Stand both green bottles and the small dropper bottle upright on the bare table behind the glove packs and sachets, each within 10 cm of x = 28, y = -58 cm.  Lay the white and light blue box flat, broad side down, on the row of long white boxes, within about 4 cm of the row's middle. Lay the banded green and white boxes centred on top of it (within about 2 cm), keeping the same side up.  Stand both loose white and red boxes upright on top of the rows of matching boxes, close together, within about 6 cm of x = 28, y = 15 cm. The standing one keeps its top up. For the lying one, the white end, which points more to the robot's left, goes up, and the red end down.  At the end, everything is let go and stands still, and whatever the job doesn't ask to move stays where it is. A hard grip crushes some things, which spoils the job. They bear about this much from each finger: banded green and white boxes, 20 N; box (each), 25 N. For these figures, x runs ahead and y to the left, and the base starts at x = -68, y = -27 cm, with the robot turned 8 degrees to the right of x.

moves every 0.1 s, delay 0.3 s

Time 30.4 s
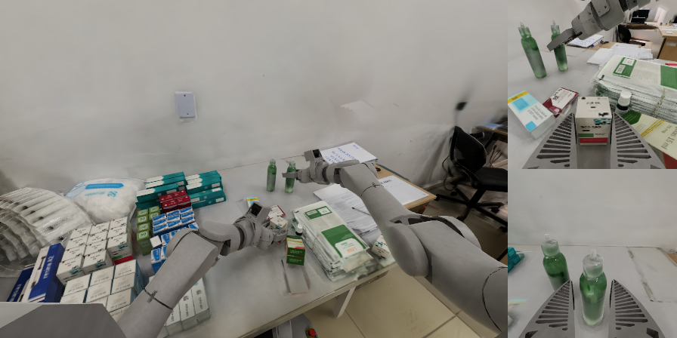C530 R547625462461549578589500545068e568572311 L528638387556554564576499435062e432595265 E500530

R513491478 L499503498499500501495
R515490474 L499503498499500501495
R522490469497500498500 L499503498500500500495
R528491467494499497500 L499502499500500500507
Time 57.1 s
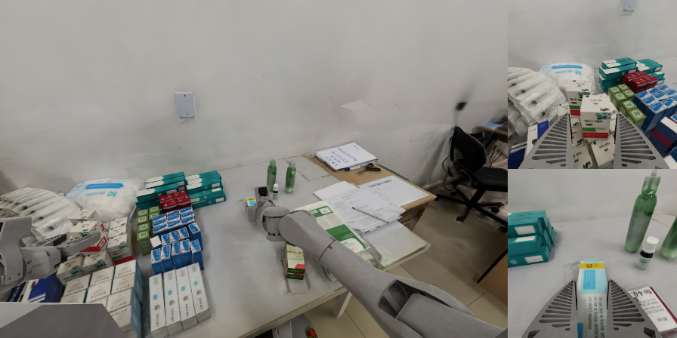C530 R505646425482555581598500522056e563592284 L385611350493552585600500508079e414565196 E500530

R500499500500500500494 L505487483
R499493499500500500495 L504494491
R497488497500500500495 L503499496
R496478493500500500507 L503500499
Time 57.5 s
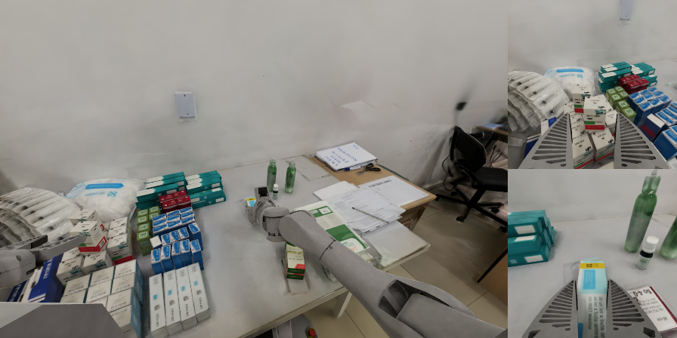C530 R505646425482555581598500522055e563592284 L386603342493552585600500508079e418560188 E500530

R496471490 L502499499
R491470477500498500500 L502499499
R486472465500496500500 L502500500
R482475451499493500500
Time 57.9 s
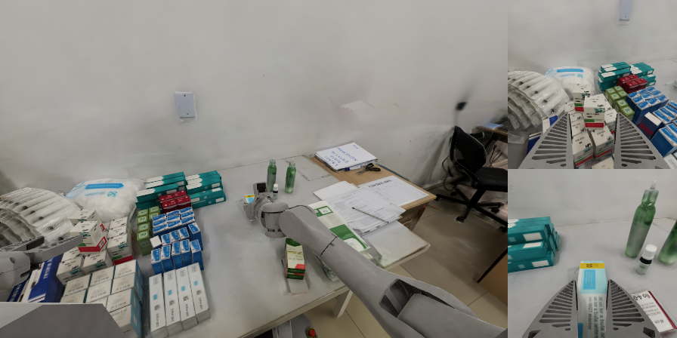C530 R503639423482555581598500522055e564593283 L387601339493552585600500508079e420559187 E500530

R480475443499491500500
R479478438500490500500e504511466
R479480436500490500500e501510464
R476484432499489500500
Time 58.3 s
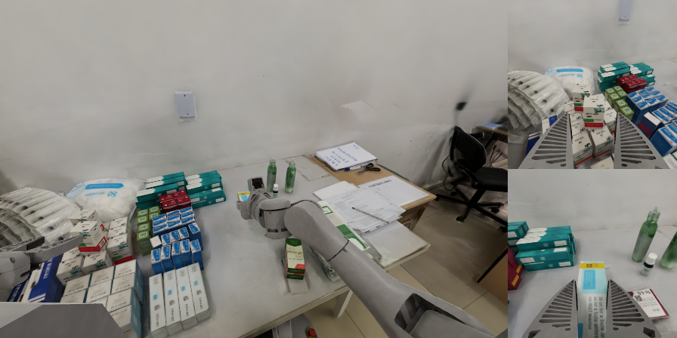C530 R497628411477555580596500528055e566594279 L387601339493552585600499508079e420559187 E500530

R476483434499489500500
R474486434499489500500
R472488434499488500500
R470493435499488500500
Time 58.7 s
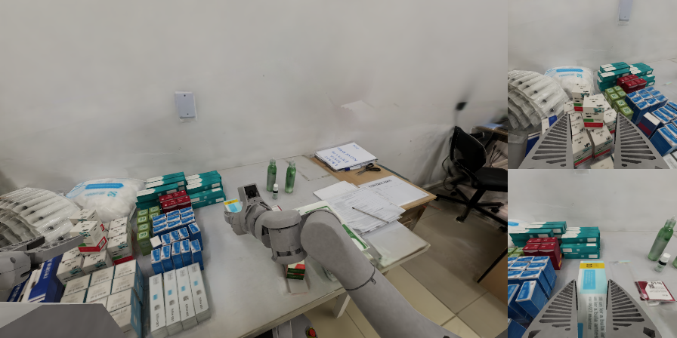C530 R487617383463555575590500544055e569598265 L387601339493552585600499508079e420559187 E500530

R469496436500488500500
R467504439500488500500
R467510444500488499500
R468514454500489500500
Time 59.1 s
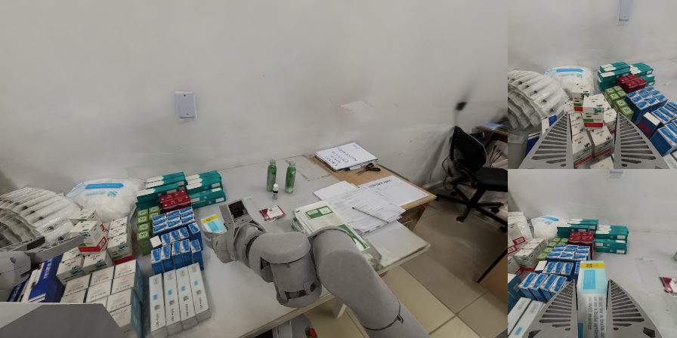C530 R476613360453555569582500557055e570599257 L387601339493552585600499508079e419559187 E500530

R471516463500491500500
R479521479500495500500e507499497
R482524490500497500500
R489523498
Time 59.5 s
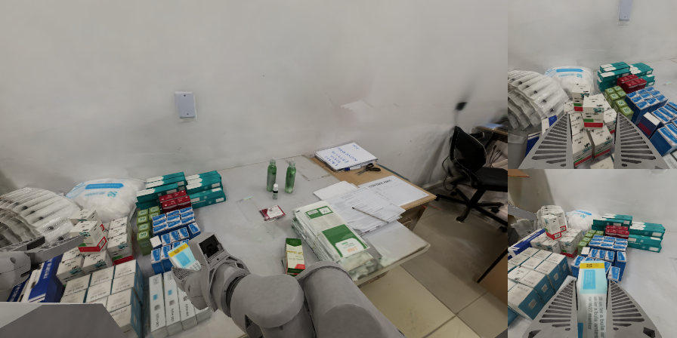C530 R460617334440555558570500572055e575599251 L387601339493552585600499508079e419559187 E500530

R493520503
R497511504
R499503502
hold
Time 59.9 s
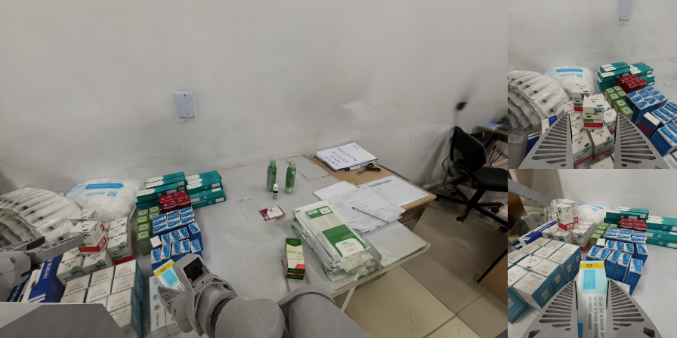C530 R453626329438556555567500575055e577599251 L387601339493552585600499508079e419559187 E500530

hold
R500505501
R500511501
R501514500
R501514500
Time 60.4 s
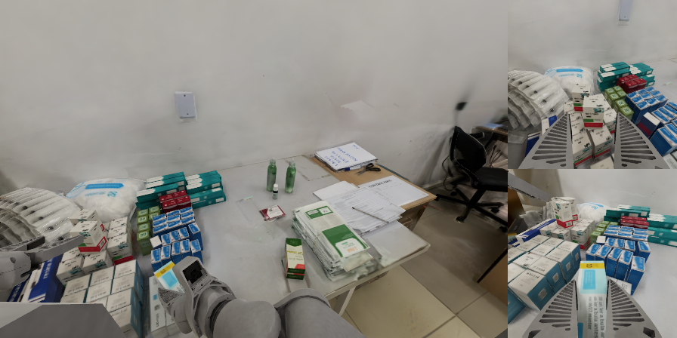C530 R453628330438556555567500575055e578599251 L387601339493552585600499508079e419559187 E500530

R501510501
R501507501
R500503501
hold
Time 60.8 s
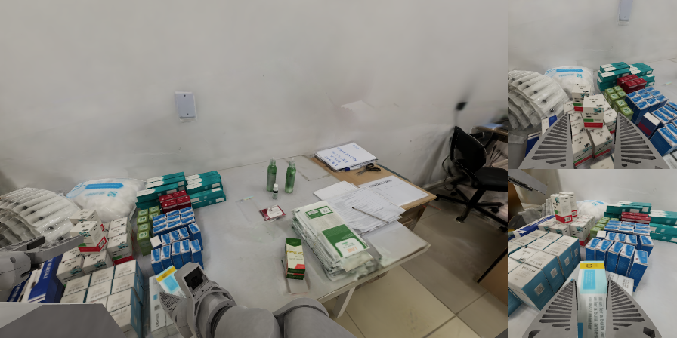C530 R453632330438555555567500575055e580598251 L387601339493552585600499508079e419559187 E500530

R500500500500500500523
R500500500500500500523
R500494500500500500513
R500488500
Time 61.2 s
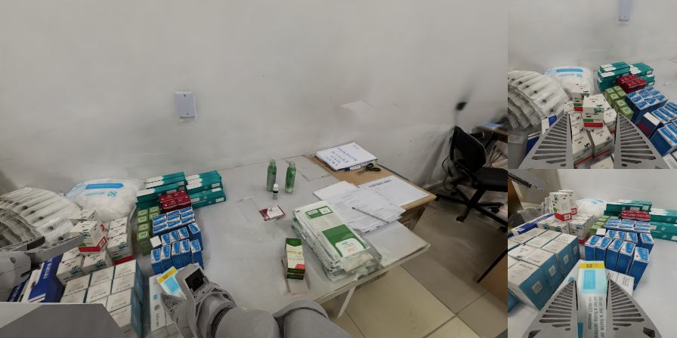C530 R453634330438556555567500574055e580598251 L387601339493552585600499508079e419559187 E500530

R500476501
R500469501
R503467502
R507469502500502500500
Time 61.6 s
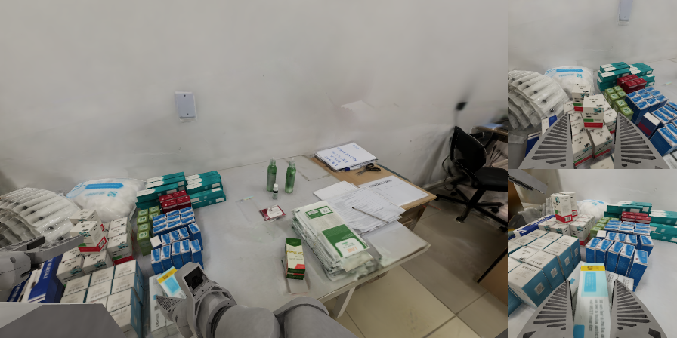C530 R453631330438556555567500575076e579598251 L387601339493552585600499508079e419559187 E500530

R520479507499505499500
R528488511498506499500
R540499516498508499500
R548505519498510499500
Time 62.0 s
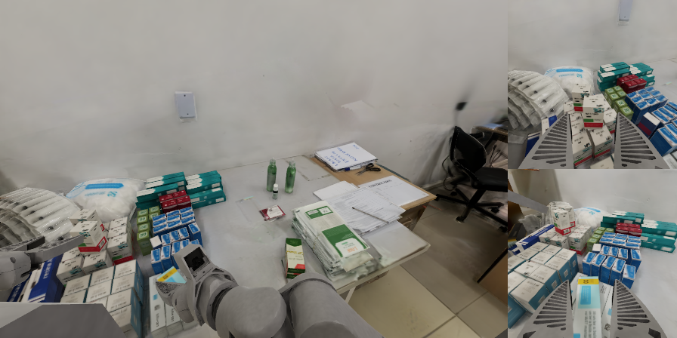C530 R456619332440556557568500573076e574599251 L387601339493552585600499508079e419559187 E500530

R556514521497512498500e514497478
R559518522497513498500e514496478
R559521519496513498500
R560521519496513498500
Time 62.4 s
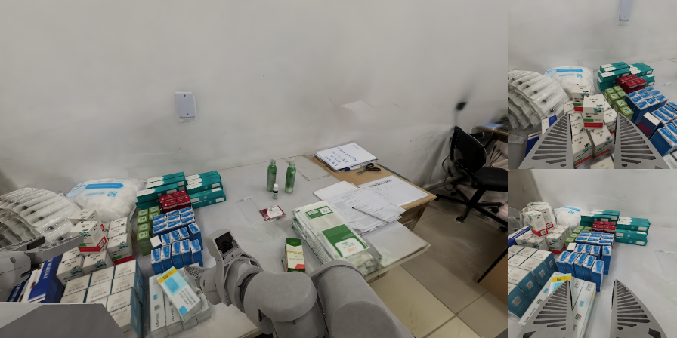C530 R470618339446557562576500565076e575599248 L387601339493552585600499508079e419559187 E500530

R560520516497513499500
R561520513497514499500
R559517504497514499500
R556514497498514500500
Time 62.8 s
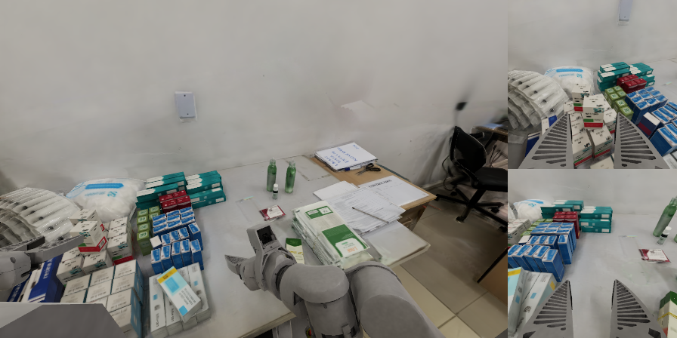C530 R495624350461561569587500550076e581597240 L387601339493552585600499508079e419559187 E500530

R546507484499513500500e501487455
R539502475500512500500e496484449
R527499468499511502500
R524498467500510501500
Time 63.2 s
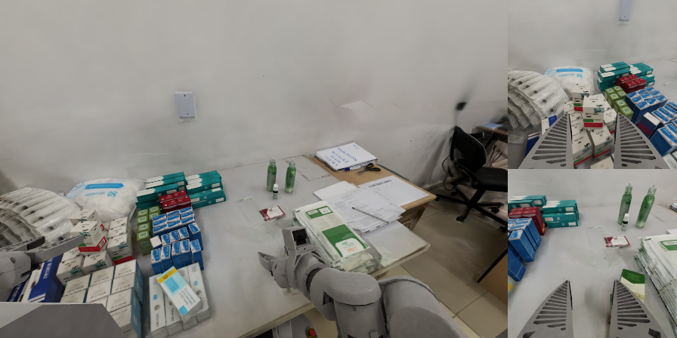C530 R522629355478563575596500529076e587593228 L387601339493552585600499508079e420559187 E500530

R522502475501509500500
R516508480500507500500e496480466
R509512492499504500500e489491481
R500517500
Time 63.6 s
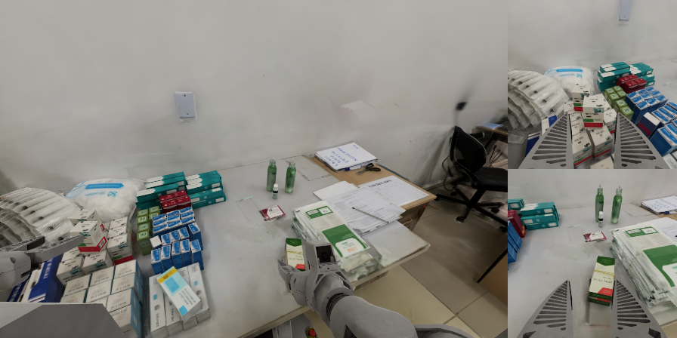C530 R534628345489561579599500514076e587586211 L387601339493552585600499508079e419559187 E500530

R500510504
R500502503
hold
hold
